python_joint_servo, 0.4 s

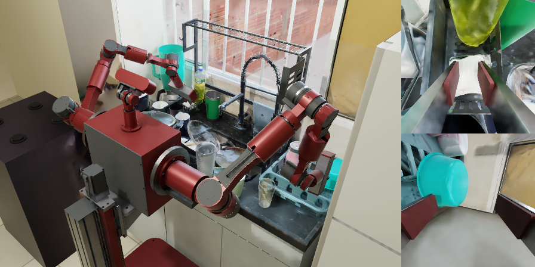R joints 37 72 -86 -119 -10 58 75, 556 -530 193, 92 5 -38, 38 4 93, 80. L joints -31 65 44 -83 88 -50 125, 673 340 139, 53 9 -84, 0 -99 -10, 25. Camera -634 -850 1125, 63 53 -56, 64 -76 0
right.servo_j([0.643, 1.250, -1.507, -2.073, -0.179, 1.006, 1.312])
right.gripper.move(0.080)
left.servo_j([-0.542, 1.136, 0.763, -1.441, 1.534, -0.878, 2.178])
left.gripper.move(0.025)

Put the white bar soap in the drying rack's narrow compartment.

right.gripper.move(0.078)
left.servo_j([-0.557, 1.135, 0.762, -1.455, 1.535, -0.891, 2.179])
left.gripper.move(0.060)
